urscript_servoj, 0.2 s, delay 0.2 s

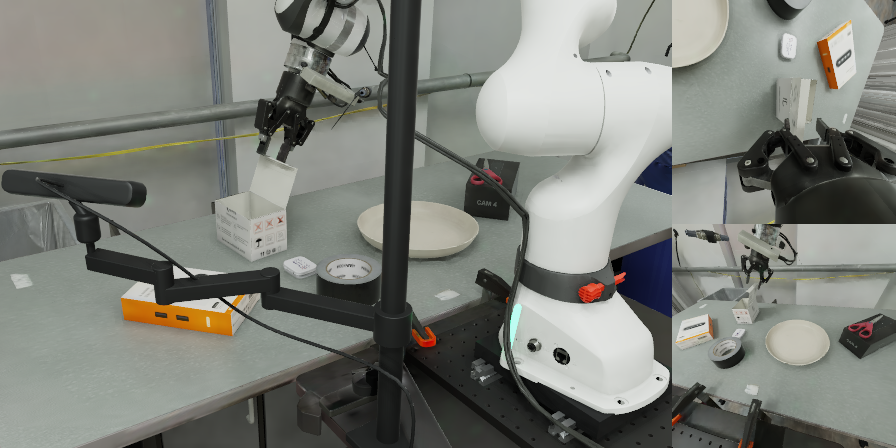R joints -31 39 33 -96 10 125 -17, 663 64 180, -6 47 -88, -13 87 47, 49. Camera -486 691 601, 76 -51 -41, -56 -83 0
servoj([-0.5332, 0.6761, 0.5711, -1.6725, 0.1804, 2.1766, -0.2982])
rq_move(106)

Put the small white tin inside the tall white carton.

servoj([-0.5215, 0.6118, 0.5473, -1.6916, 0.1488, 2.1560, -0.2584])
rq_move(109)
